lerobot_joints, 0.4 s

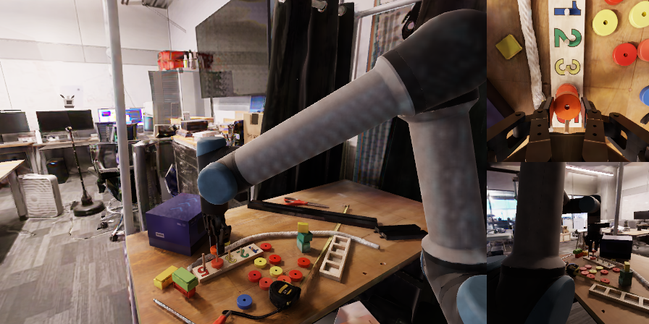R joints -334 -105 -105 -59 90 125, 553 118 78, 0 0 -100, -99 17 0, 33. Camera 48 473 471, 71 -66 -24, -68 -73 -3
{"j1.pos": -334.3, "j2.pos": -105.3, "j3.pos": -105.2, "j4.pos": -59.4, "j5.pos": 90.0, "j6.pos": 125.4, "grip.pos": 39}

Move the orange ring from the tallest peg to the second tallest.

{"j1.pos": -334.3, "j2.pos": -105.8, "j3.pos": -105.6, "j4.pos": -58.5, "j5.pos": 90.1, "j6.pos": 125.3, "grip.pos": 0}
